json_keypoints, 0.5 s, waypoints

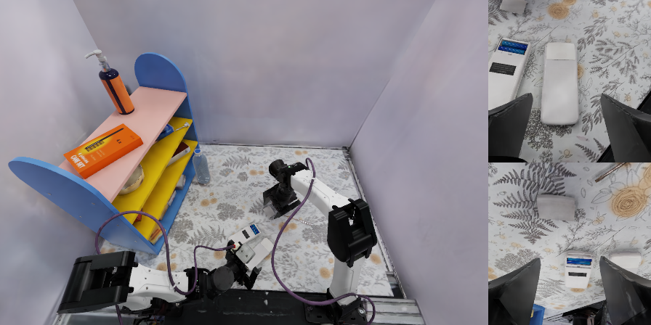R 329 -104 78, 6 4 -100, -82 -57 -7, 65. L 134 -22 70, 64 -70 -33, -72 -69 8, 78. Camera -75 8 859, 64 1 -77, 4 -100 1
{"right": {"points": [322.2, -108.8, 197.5, 363.9, -79.2, 80.8, 294.1, -128.2, 74.8]}, "left": {"points": [58.0, 61.7, 109.5, 99.3, -56.0, 74.4, 169.6, 11.9, 66.4]}}

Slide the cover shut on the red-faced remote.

{"right": {"points": [358.2, -101.6, 183.1, 407.5, -93.6, 64.4, 326.8, -141.2, 64.6]}, "left": {"points": [115.0, 127.5, 112.7, 131.0, 9.3, 62.0, 214.2, 61.6, 61.4]}}
